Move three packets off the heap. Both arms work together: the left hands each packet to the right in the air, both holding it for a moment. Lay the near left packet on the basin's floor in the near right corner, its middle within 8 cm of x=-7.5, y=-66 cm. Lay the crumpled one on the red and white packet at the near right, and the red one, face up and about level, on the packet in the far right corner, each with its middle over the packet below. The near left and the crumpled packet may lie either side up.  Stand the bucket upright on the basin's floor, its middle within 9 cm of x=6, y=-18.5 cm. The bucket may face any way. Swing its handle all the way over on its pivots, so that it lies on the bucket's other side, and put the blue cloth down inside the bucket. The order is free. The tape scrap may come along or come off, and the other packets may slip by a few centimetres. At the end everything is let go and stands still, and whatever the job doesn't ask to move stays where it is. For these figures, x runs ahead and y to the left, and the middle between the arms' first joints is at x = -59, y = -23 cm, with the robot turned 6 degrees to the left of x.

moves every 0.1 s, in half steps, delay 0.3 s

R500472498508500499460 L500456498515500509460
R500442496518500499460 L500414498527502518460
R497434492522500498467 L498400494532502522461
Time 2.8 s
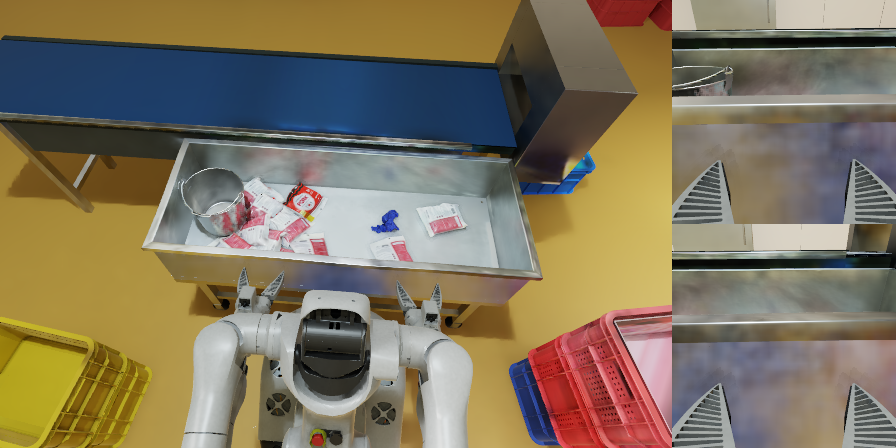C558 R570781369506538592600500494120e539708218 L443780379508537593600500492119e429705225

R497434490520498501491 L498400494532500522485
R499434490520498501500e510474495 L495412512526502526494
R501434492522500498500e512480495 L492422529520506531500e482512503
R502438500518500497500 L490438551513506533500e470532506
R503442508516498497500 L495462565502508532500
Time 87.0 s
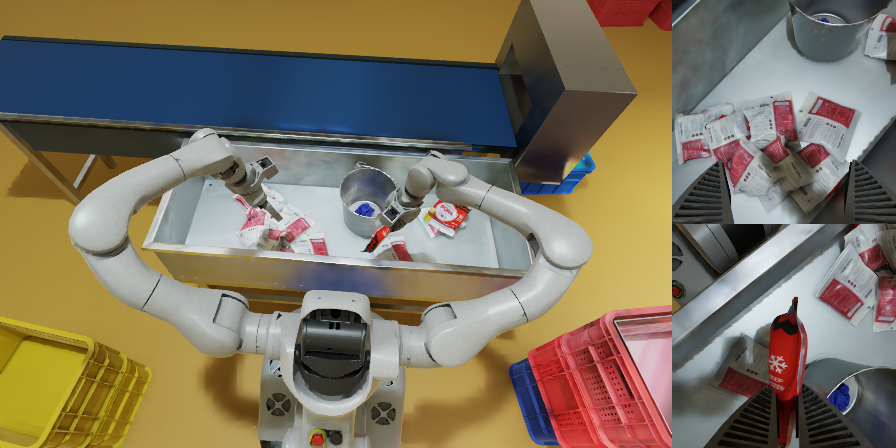C558 R546756409487598513427482566018e619672338 L447747422517595526563510423118e400635332

R543486513505490490490e499474482 L486510507496492500500
R563484515507484485490e500470476 L482512507496490498500
R572468525511480481490 L479514512496490498500
R572472521509482481490 L479516512496490498500
R573482515507484481490 L481518509494490498500
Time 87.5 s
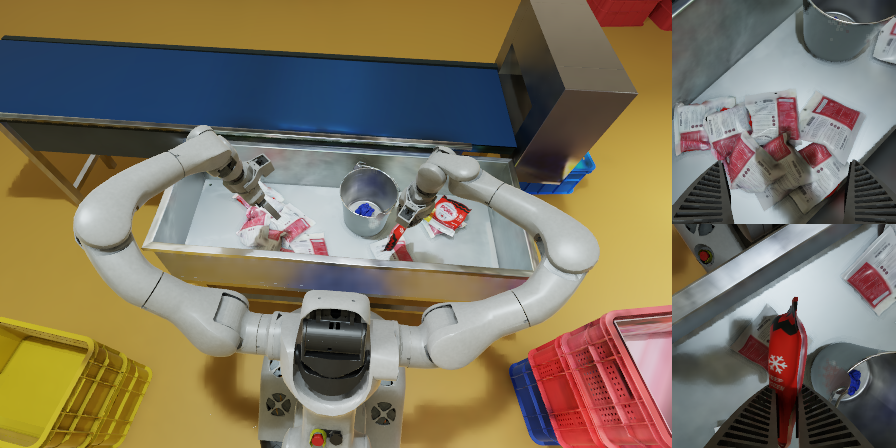C558 R560753411497599516418488556018e619668334 L444749424517595524568506427118e401635335

R573484515507482483490e502482476 L481516511494490498500
R545488511505490490490e497470480 L486512505496492498500
R543486513505490488490 L486514503496492498500e493512511
R563496511503488482490 L483516509496492498500
R575504508500486478490 L483518511496490498500
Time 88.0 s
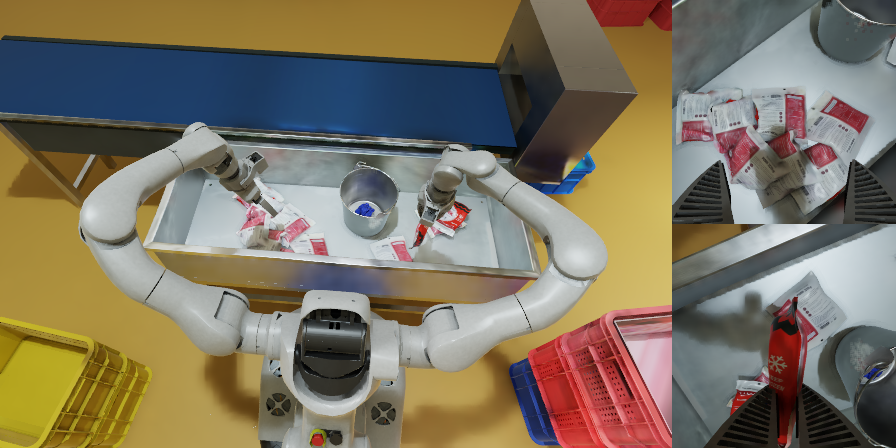C558 R578750414508597521409499541018e620665330 L441753427517596523574503433118e401637339

R549502506501492486490e489470493 L488512505498494498500
R544514503497496486490e484462499 L486514507498494498500
R559514508498494478490 L483518511496492498500
R568528503494494476490 L483522513496490498500
R542522499495496484490e483478511 L490516507496492498500
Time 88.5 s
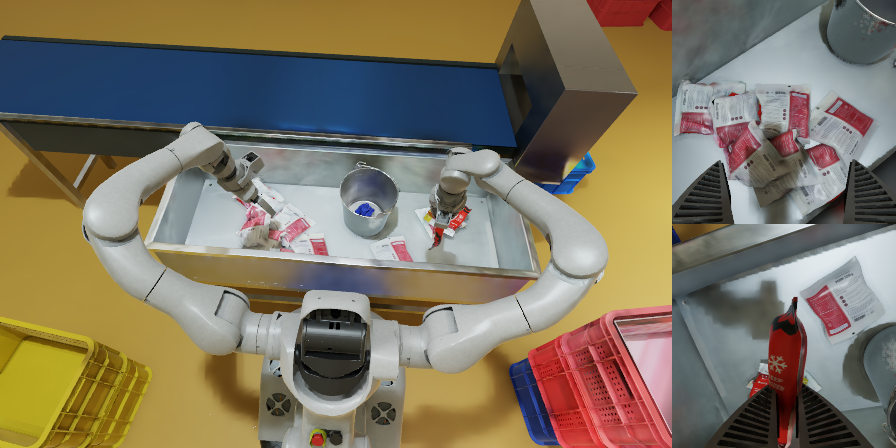C558 R591751415519596522406511533018e619661329 L438756428518596521578500437118e400639341

R538532495493500484490e477474520 L489516509498494498500
R546538499492500479490 L487522513498492498500
R552552496490502477490 L485526513496490498500
R536536495493502484490 L489518509498494500500
R534540493491502485490 L489518509498494500500e495516514
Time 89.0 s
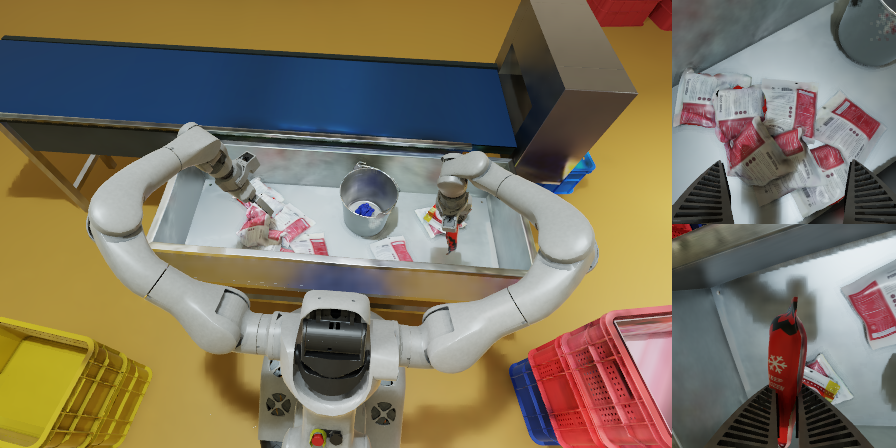C558 R603758414533593518408528529018e615657333 L435760431518596520582496443118e401641344

R542550493489504481490e468500549 L489524511496492498500e493520519
R545560491488506479490e460504557 L484532507494490496500
R528538496493504486490 L488522505496494498500
R528542494491504487490 L492520507498494498500
R537552491489506481490 L493524509498494498500
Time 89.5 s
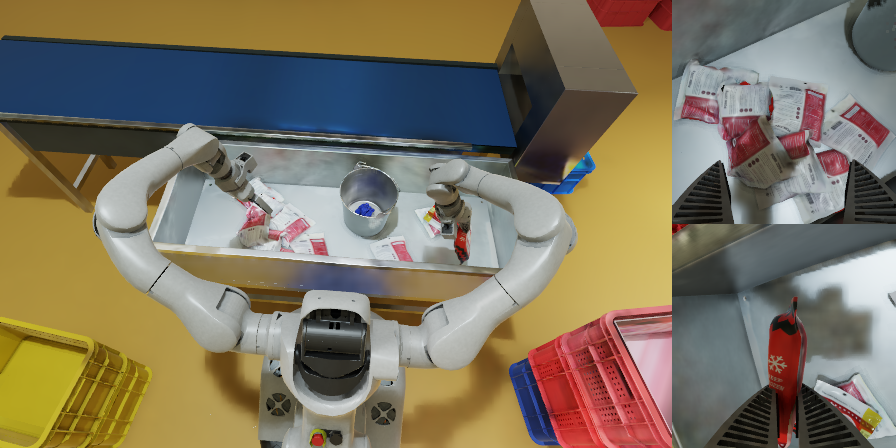C558 R613770412548587508415544528018e609658343 L432765434518597519585494448118e401644348

R541562489486506479490 L489528511498492498500
R527542492491502487490 L491520509498494500500
R527542492491502487490e469526540 L491520509498494500500
R537550491491504481490e460540551 L493524511498494498500
R539560491488504477490 L491530511498494498500
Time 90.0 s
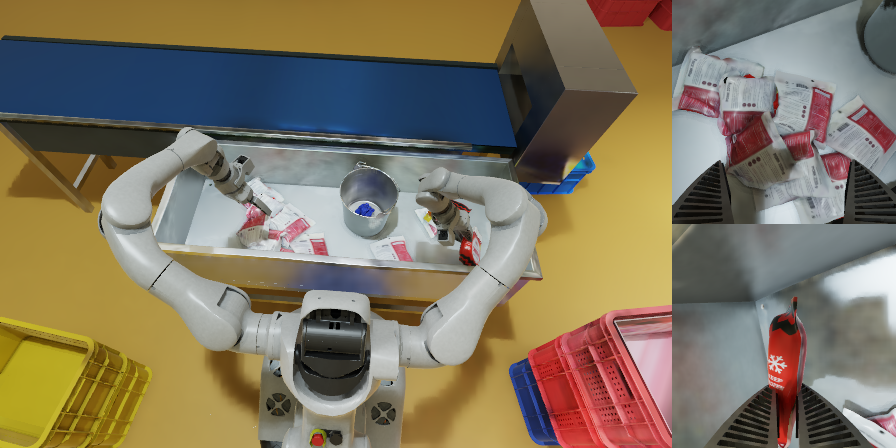C558 R620782409559580497423558526018e602664355 L430770435519597517588491453118e401648352

R527542492491504485490 L494522506
R520548495496502494490 L493524509498494498500
R520562497 L489532513498492498500
R518554497 L489530511498494498500
R502536502 L489534511496492498500
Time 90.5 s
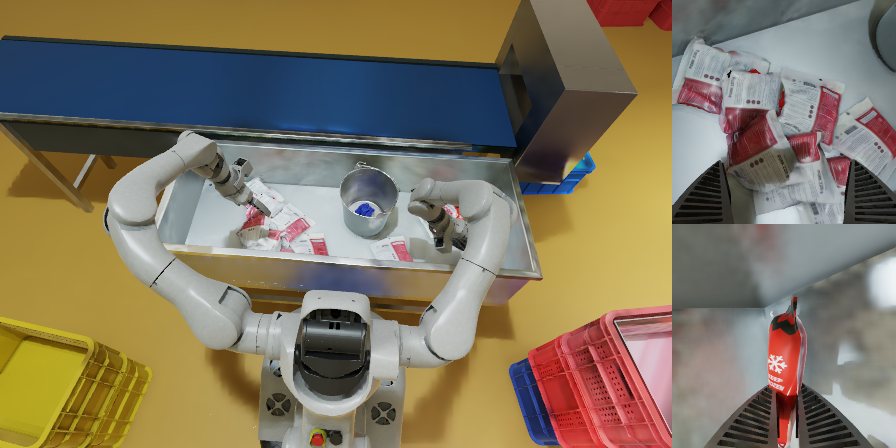C558 R627794407569572489432569523018e595674364 L429776437519597517590489457118e401650355

R486532507 L489540515496490498500
R479536508502500500514 L489546515496490498500e500536526
R473544508 L487546515496490498500e498538526
R476546504 L478554506494488498500
R486536507500500500492 L481552507494488498500
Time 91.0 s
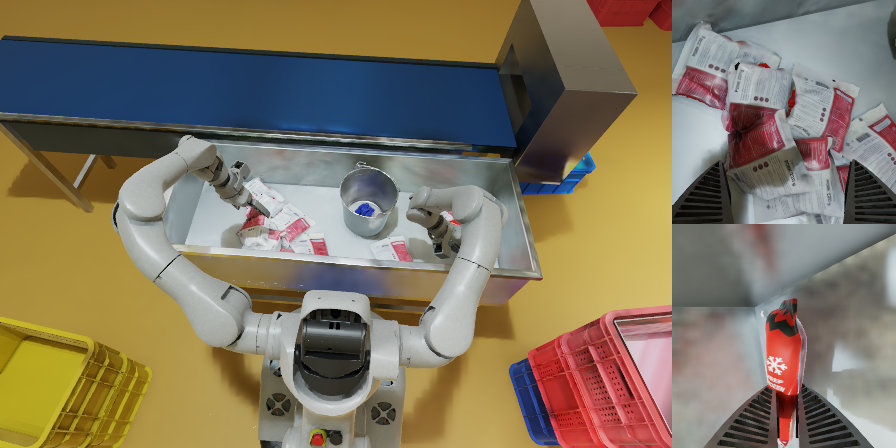C558 R629803408571570489433571523019e594682367 L427784440520597516592486464118e403655360

R492522505500500500491 L491530509496494498500
R494520504 L495526508498496498500
R492524503 L491528511498494498500
R490526503 L491528509498494498500
R490520501502500502508 L496516506
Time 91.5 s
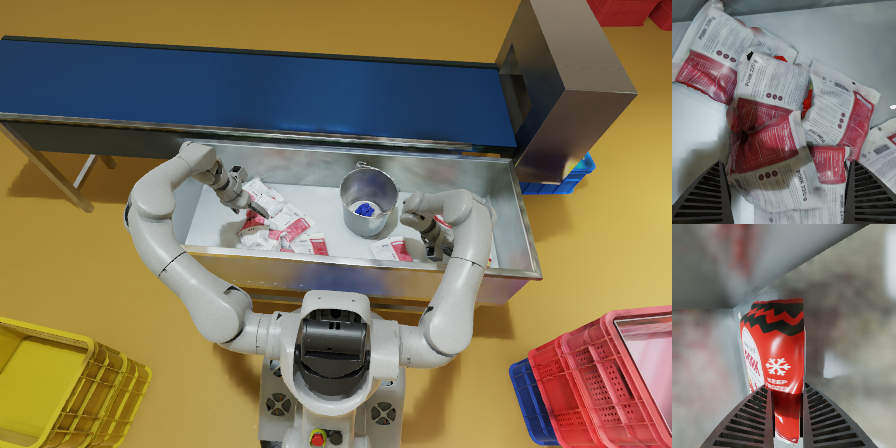C558 R625811408570570488433571523027e591688370 L424794443521597514595483472118e404662366

R492516501502500504514 L498514506498496500500
R492516501 L499514508
R498508502500500500495 L496516504500498500500
R498506502500498500489 L498512504500498498500
R498504502500498500495 L498510506
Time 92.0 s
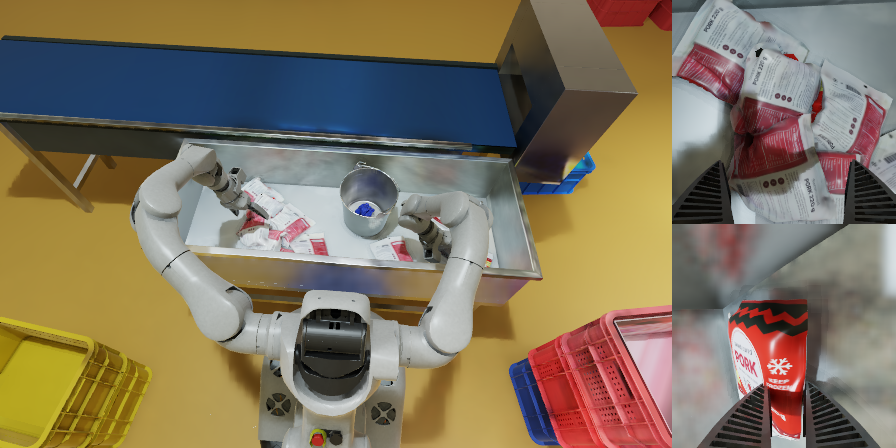C558 R624815409569571489432570524037e591691370 L422799444521597513595482476118e406666369

R500504504 L496510506498496500500
R500504504 L496510506
R498504504 L496510502e496512502
R498504504 L498506500e494510500
R498502504 L489508493
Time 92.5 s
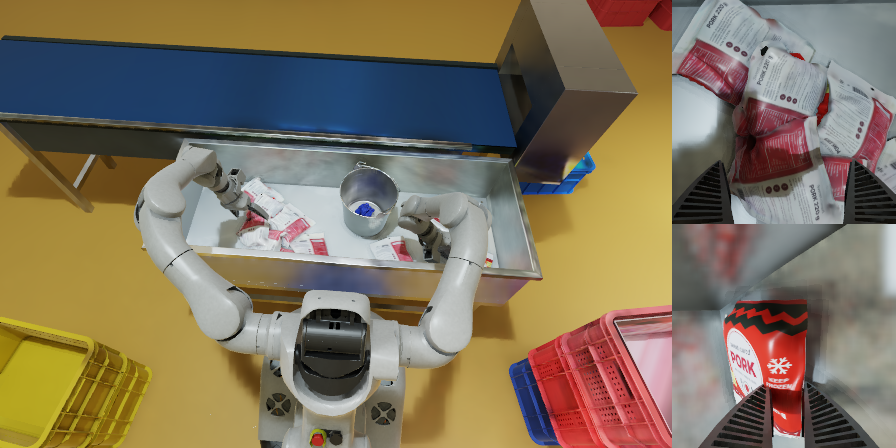C558 R624816408569571488432570523030e590692370 L422801446522597513596481478118e407668371

R498502506 L492504497
R500500506 L494502498
R498500506 L496502498
R498500504 L496502496
L496502498
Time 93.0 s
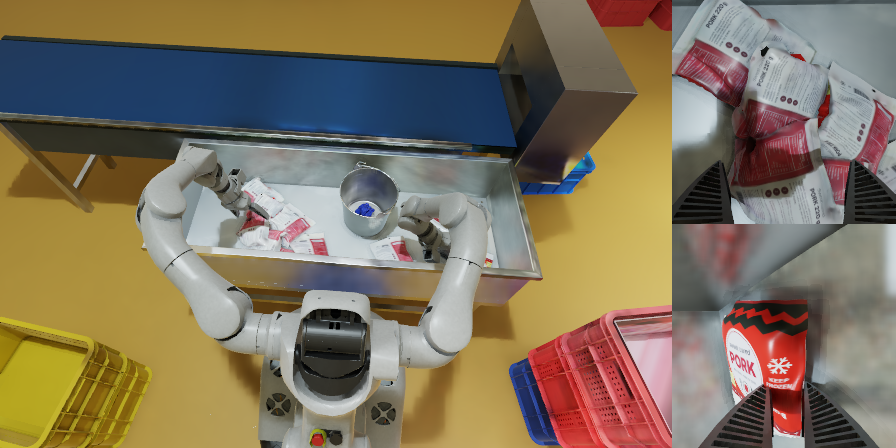C558 R624816408569571488432570523030e590692370 L422802446522597513596481479118e406669371

hold
hold
hold
hold
R502498502500500500507 L508512505501500508500
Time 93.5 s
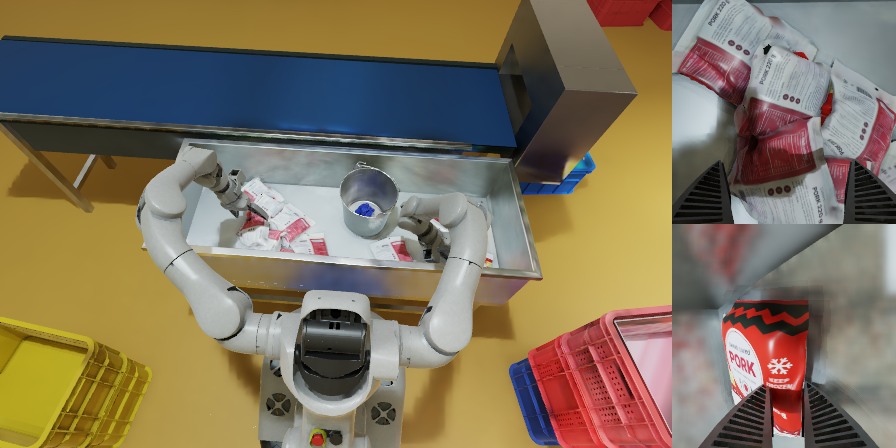C558 R624816408569571489432570523030e590692370 L421802446521597513596482479118e407670372

R504498500500500500507 L517524511499500516500
R500494500500500500518 L527530510499500518500
R494490502500500500515 L525530512499500520500
R481490507500500500507 L517536509499502512500
R469492508 L508542505
R465470509500500502506 L496532502502500498500
R464448505498500504506 L494520502502500494500
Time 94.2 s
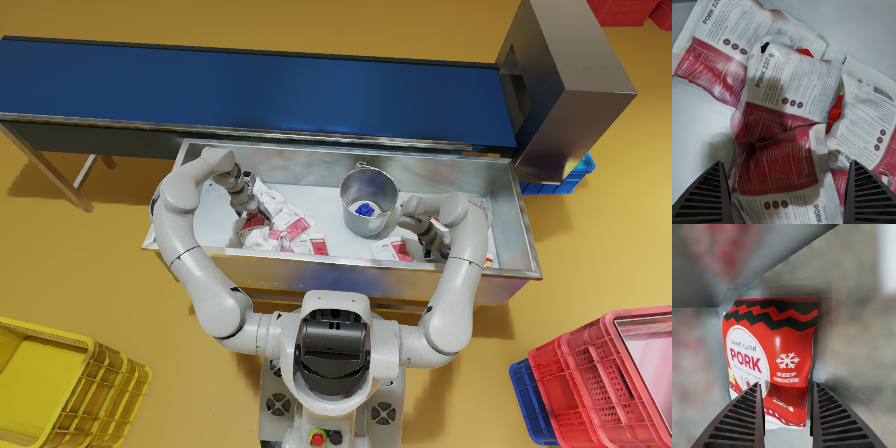C558 R622816409569571490432569523049e590691370 L424808448507599512598495480118e413671376

R465434509498498504500e484440499 L492516501501500492500
R478456506e482454501 L492510503
R468464506501496510500 L492510503501498492500
R450464504499494520500 L494512502501500490500
R440456506502494522500 L490516503501500490500
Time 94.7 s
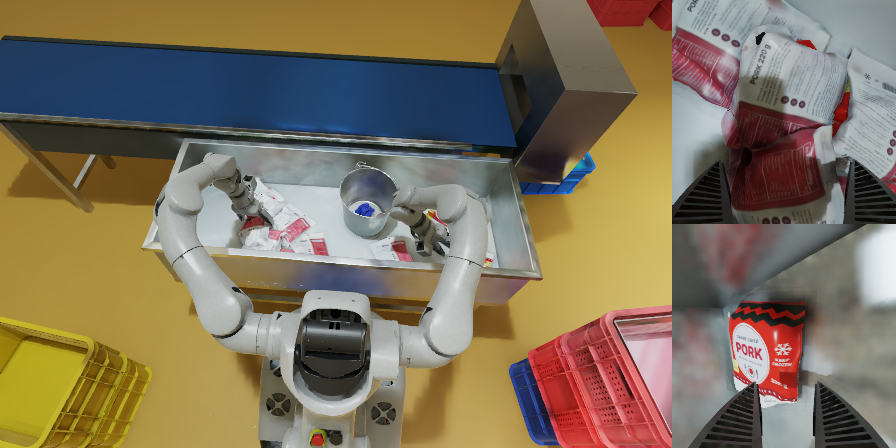C558 R613806412567573490430567523055e587684371 L424814448510599512597493479118e413675377

R462470503501498514500 L494512502502498494500
R462472501499496514500 L494512502502498494500
R448466502499494520500e507456481 L496514502501500492500
R438458505500494524500e510452477 L496516502501500490500
R464470503501496514500 L496512500
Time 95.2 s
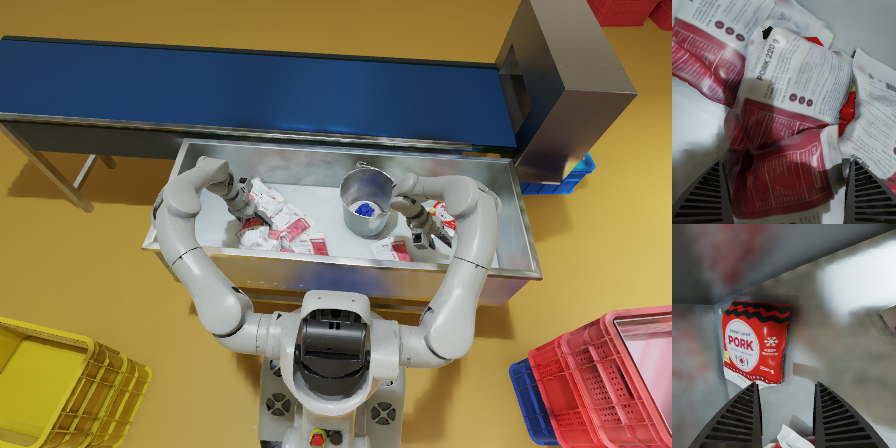C558 R602798414557582494420557520055e589674368 L423817448517598512597485479118e411678377

R462472503501496516500 L494508500
R446466504499494520500 L494504500
R440458506500492522500 L496504500
R462472501499496516500 L496502500
R460474501501496516500 L496502500500500500465
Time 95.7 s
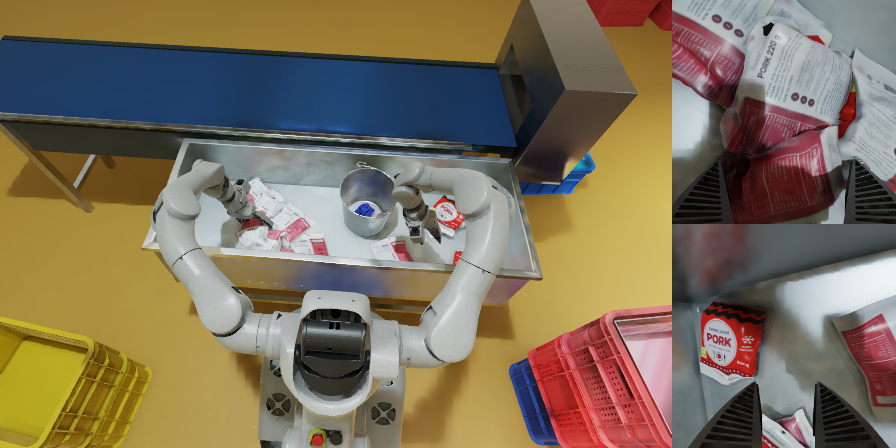C558 R589791415543590497411543516055e591666364 L423819448523597513596480479119e410680377

R444468502502494522500 L498502502500500500465
R436462503502494524500 L496502502500500502471
R462476501501496514500 L498500500500500502472
R458478499499496514500 L498500500500500500472
R442474498500494522500 L498500500500500500472
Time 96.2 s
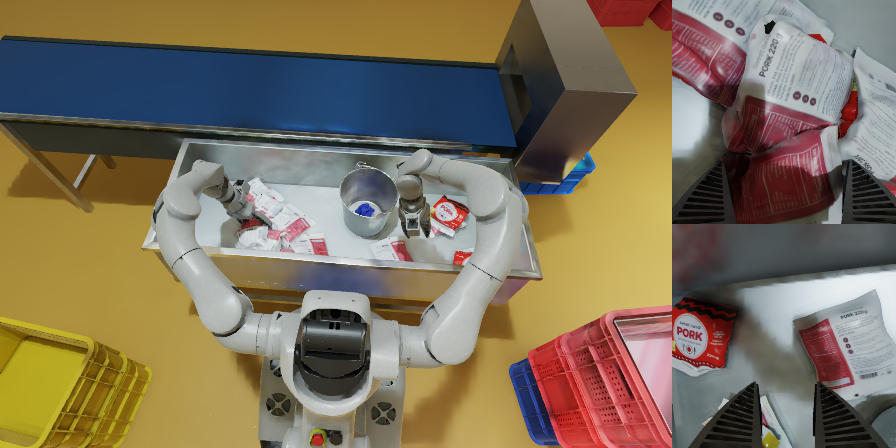C558 R576783417526597500404526511055e594662360 L423819448523597513596480479114e410681377

R434468503502494524500e523506486
R462478501501498514500
R464484497501498514500 L500494500
R443482494502496522500 L500490500
R432476497502494524500 L500486500
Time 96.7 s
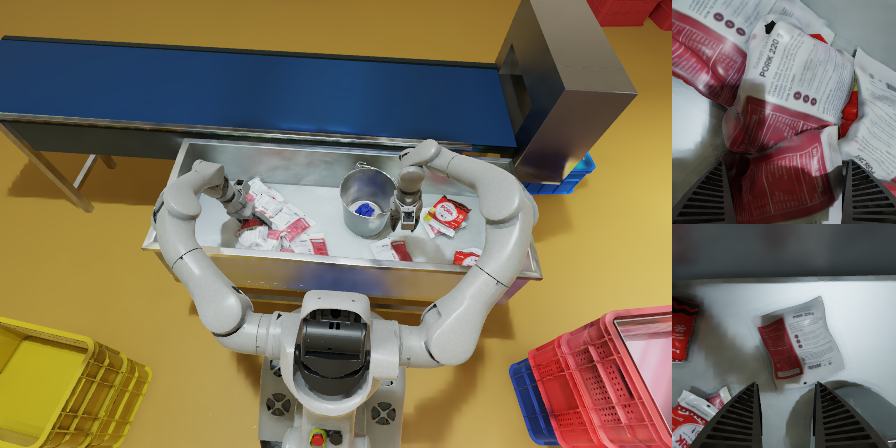C558 R562776418510599503401510507055e598661357 L423819448523597513596480479113e411681377

R460484499501496514500 L502486500
R458486497503496514500 L504486500
R440484496503496520500 L506484498
R432480499504496524500e523522492 L506482498e485494491
R460488501503498516500e518520495 L506488498e487498493
